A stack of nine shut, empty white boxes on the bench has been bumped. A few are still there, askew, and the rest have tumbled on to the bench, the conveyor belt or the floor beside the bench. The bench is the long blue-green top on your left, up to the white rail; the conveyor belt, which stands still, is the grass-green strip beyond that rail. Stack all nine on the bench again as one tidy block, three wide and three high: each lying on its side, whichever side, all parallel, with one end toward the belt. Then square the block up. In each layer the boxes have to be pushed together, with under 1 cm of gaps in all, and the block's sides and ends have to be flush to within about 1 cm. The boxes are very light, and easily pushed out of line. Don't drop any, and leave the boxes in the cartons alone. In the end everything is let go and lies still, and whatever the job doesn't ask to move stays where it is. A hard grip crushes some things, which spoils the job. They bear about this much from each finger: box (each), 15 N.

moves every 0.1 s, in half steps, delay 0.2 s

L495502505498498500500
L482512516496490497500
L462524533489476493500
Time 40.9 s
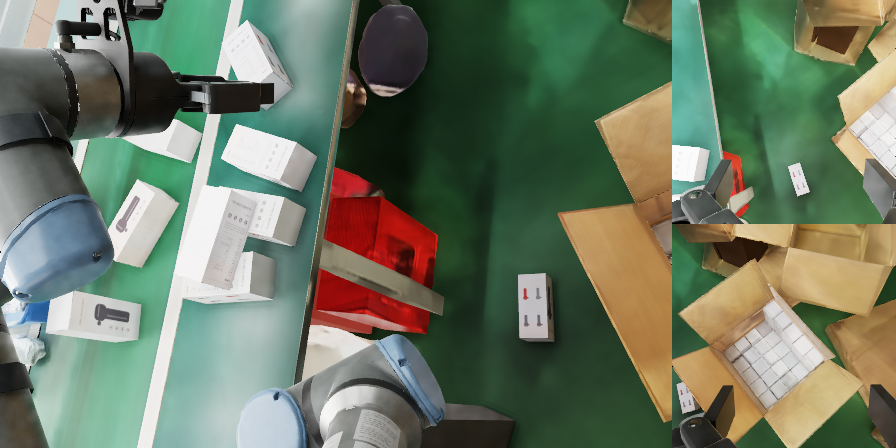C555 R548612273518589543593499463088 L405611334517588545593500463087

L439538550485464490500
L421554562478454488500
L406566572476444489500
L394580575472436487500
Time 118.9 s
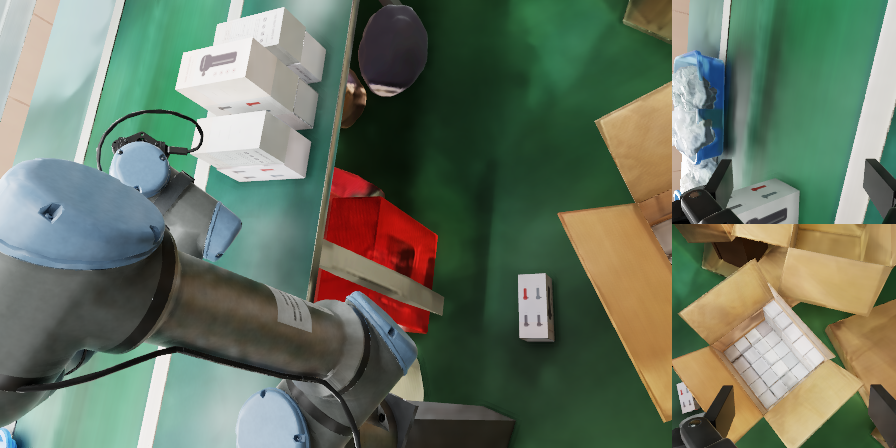C555 R548612273518589543593499463088 L290673333424564511565576508087

L441530459547458504500
L437532449553456506500
L437534441559452507500
L440532433561452509500
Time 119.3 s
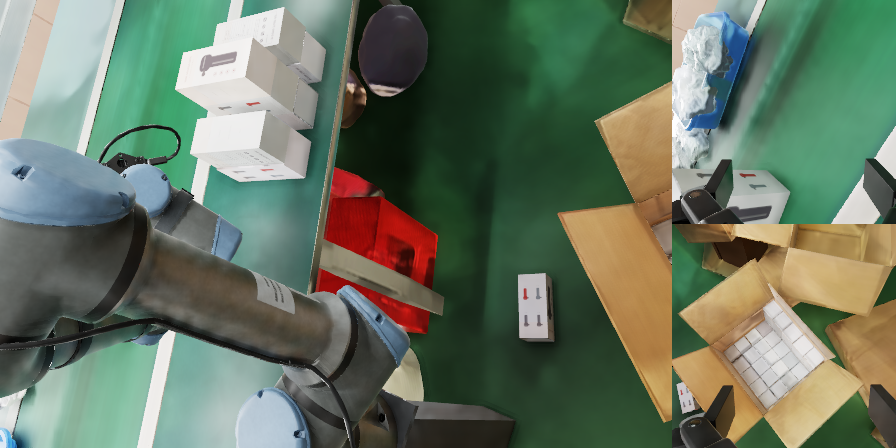C555 R548612273518589543593499463088 L280677327420559509557571542087

L443530426564450510500
L450528421564454512500
L456524421562456513500
L465522424558460513500
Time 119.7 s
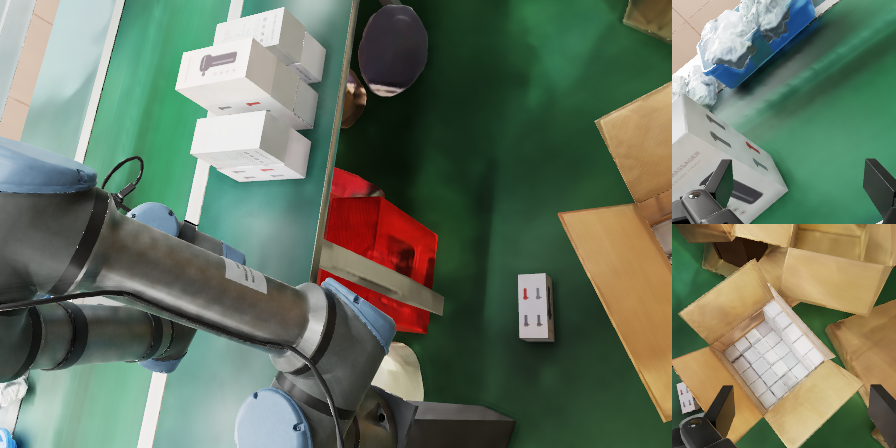C555 R548612273518589543593499463088 L269682315414551505534549580087

L473516429552464514500
L482514436546468513500
L487510445540474511500
L491508459529482509500
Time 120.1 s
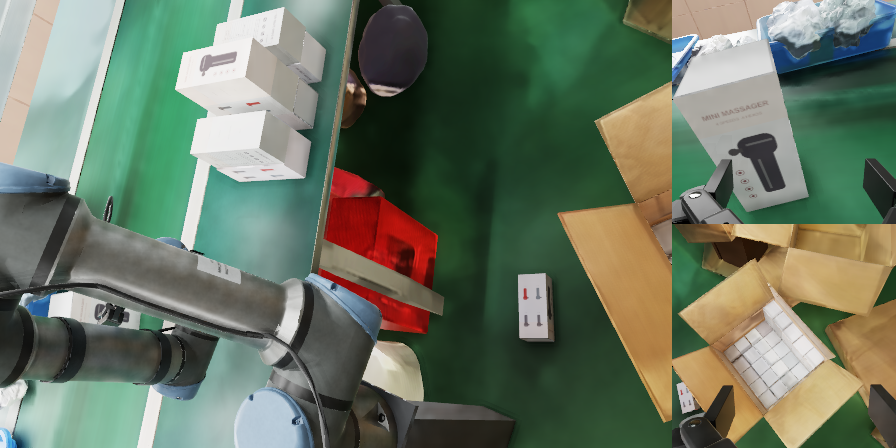C555 R548612273518589543593499463088 L263686301409542500508518598087

L495506474519490506500
L499504490506496501500
hold
hold
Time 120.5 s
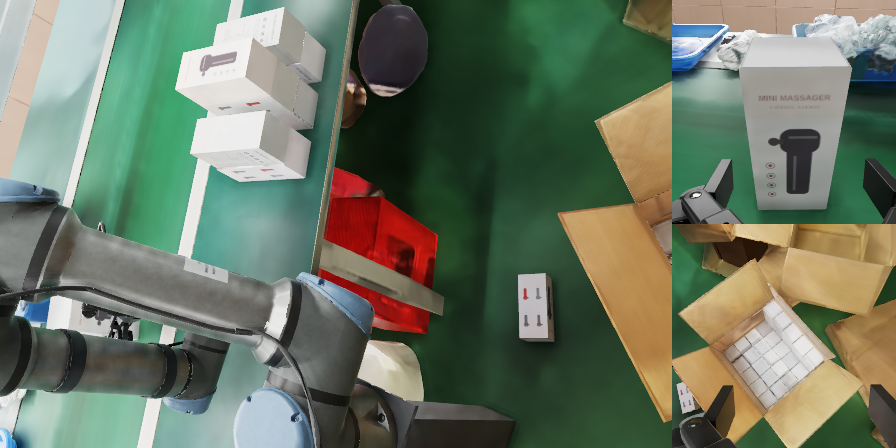C555 R548612273518589543593499463088 L261687294407537496496501600087

hold
hold
L474508501
L427528499500502500500
L409538495
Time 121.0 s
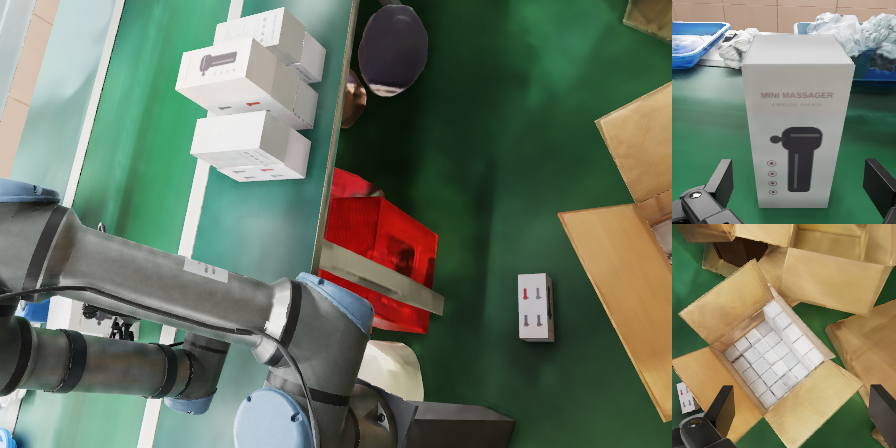C555 R548612273518589543593499463088 L261687294407538496496500600087

L441528495
L484510498
hold
hold
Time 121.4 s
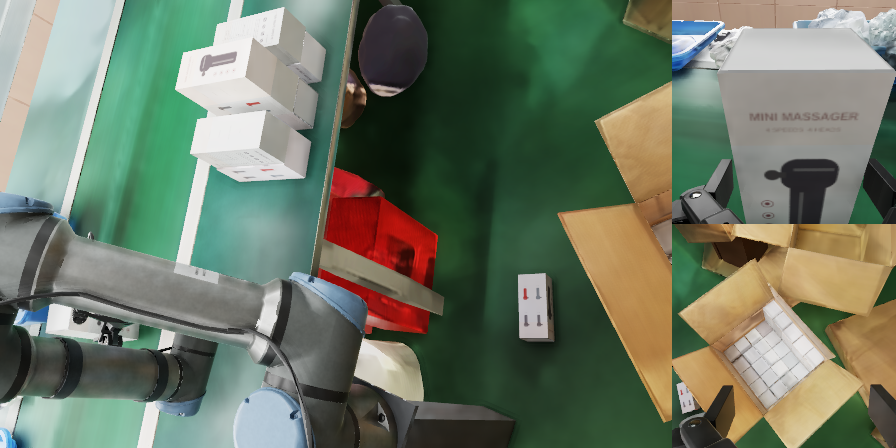C555 R548612273518589543593499463088 L249692293407537497497500600087

hold
hold
L500502500500502500500
hold
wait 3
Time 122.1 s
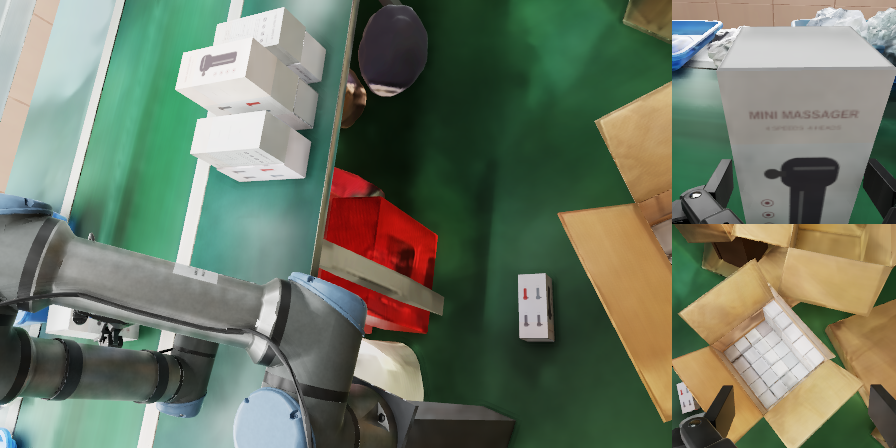C555 R548612273518589543593499463088 L249692293407538498498500600087

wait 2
L500500500500502500486
L500500500500502500486
L500500500500502500487
hold
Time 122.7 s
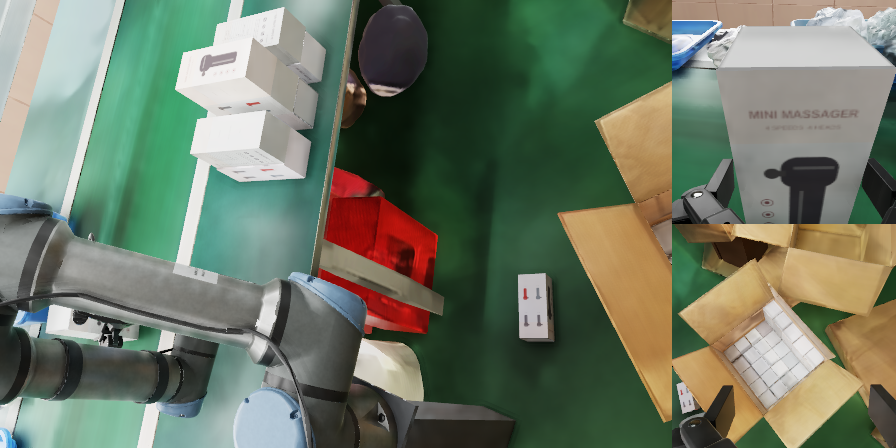C555 R548612273518589543593499463088 L249692293407538498498500600080

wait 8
L500478500
L500456500502502500500
L505424505
L510412513
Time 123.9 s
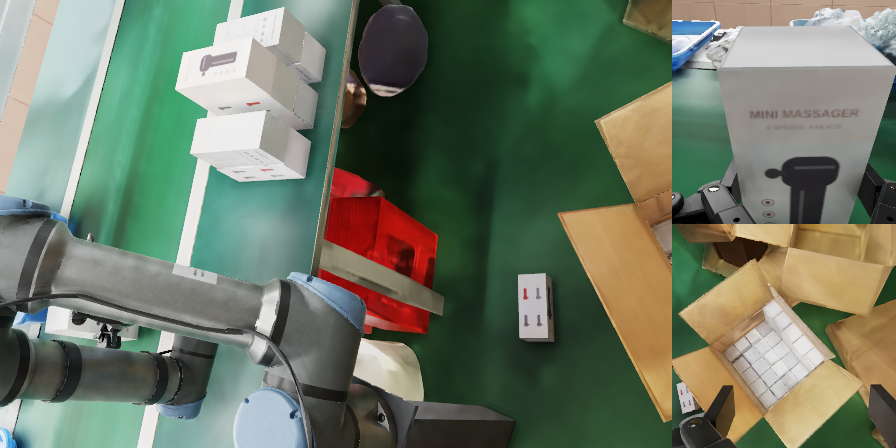C555 R548612273518589543593499463088 L249690293407538499499500600074

L519400524
L524400531
L528398535
L526398535
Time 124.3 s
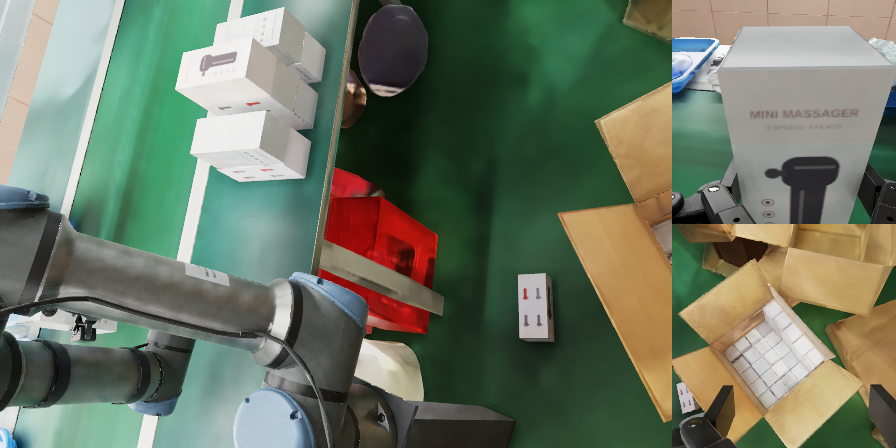C555 R548612273518589543593499463088 L251675296407538500500500600074

L517434522
L505470509
hold
hold
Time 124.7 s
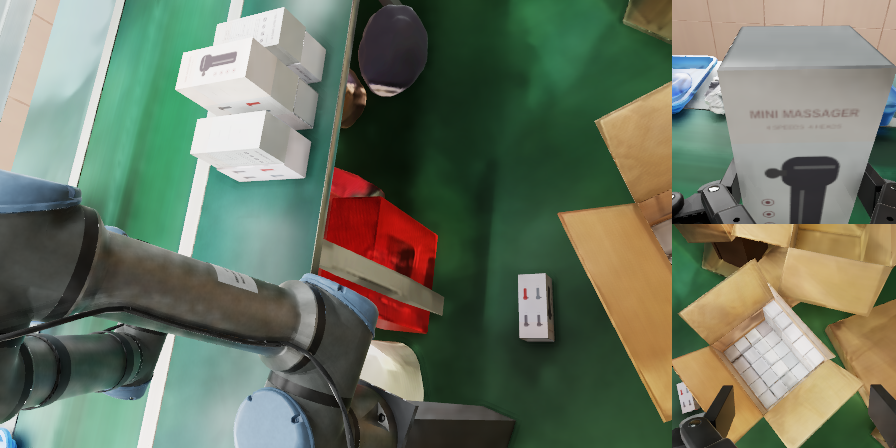C555 R548612273518589543593499463088 L255660301407538500500500600074

hold
L498500504
L498502514494504499500
L493504529487508495500
L491508545479516492500
L489510562475520489500
L489514576468526488500
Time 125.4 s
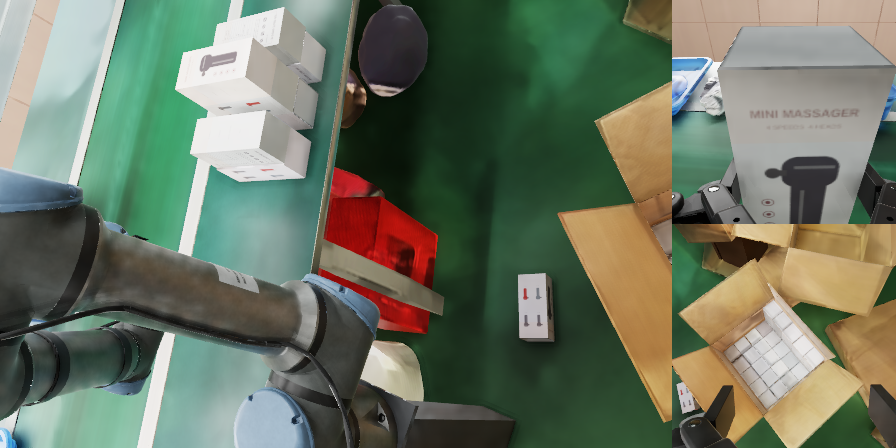C555 R548612273518589543593499463088 L255660304408539501503505600074

L491512590462530488500
L494514601456534487500
L502512615452540486500
L509510624450544486500
